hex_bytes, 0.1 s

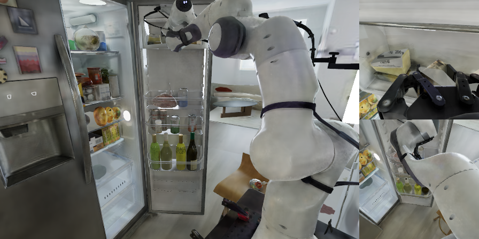R -54 -132 1179, -21 26 94, 98 0 22, 59. Camera 1384, 0 32 95, 100 0 0

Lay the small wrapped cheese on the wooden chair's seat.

80C7FF78F800800800C8D
